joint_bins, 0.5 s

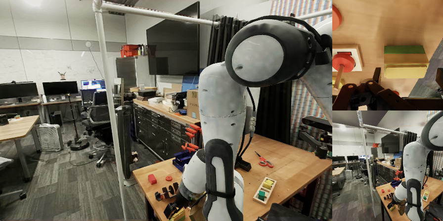R joints 30 35 -19 -150 -4 207 29, 482 61 47, 40 -5 -92, 14 99 1, 77. Camera 125 468 606, 69 -69 -24, -71 -70 -2

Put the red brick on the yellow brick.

58 103 164 167 60 52 86 239
